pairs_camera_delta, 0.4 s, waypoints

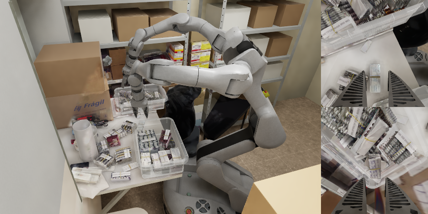R -261 -168 1583, -32 69 65, -41 52 -75, 55. L -124 57 1410, 4 67 74, 99 6 -10, 61. Camera 932, 0 -83 -56

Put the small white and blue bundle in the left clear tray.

R: position x=+0 y=+0 z=+0 rotation rx=+0.1 ry=+0.0 rz=+0.0 grip=+1 | L: position x=-4 y=+14 z=+11 rotation rx=-0.1 ry=+0.0 rz=+0.1 grip=+1
